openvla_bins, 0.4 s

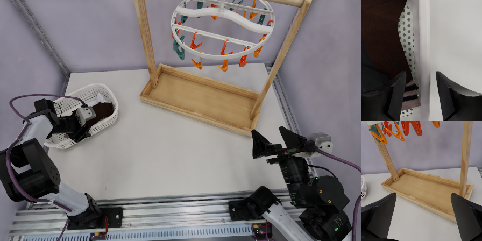R 252 31 606, -19 -92 36, 97 -10 24, 86. L -407 40 932, 46 -1 89, 56 78 -28, 46. Camera 888, -2 -52 -85

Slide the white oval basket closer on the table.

128 128 128 128 128 128 255 130 130 134 128 127 128 135
